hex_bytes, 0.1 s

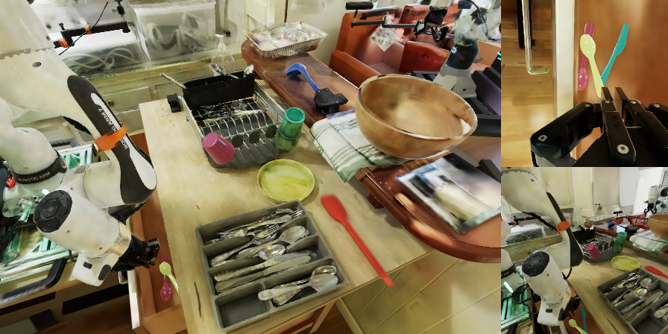R -277 694 330, 16 97 20, 89 -22 40, 8. Camera 655, 0 70 71, 100 0 0

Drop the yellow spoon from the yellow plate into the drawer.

7C27637997F78097F3FFE
